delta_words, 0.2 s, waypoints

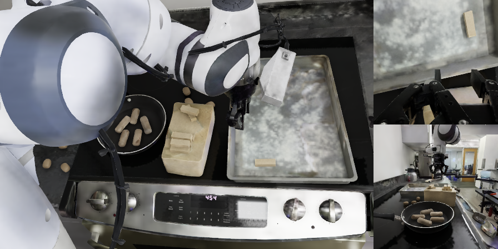R 6 743 548, 0 100 3, -35 2 -93, 46. Camera 872, -14 80 59, 99 17 0

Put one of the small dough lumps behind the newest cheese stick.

R left 54 up 12 away 72 tipnear 2 cw 17 open 1
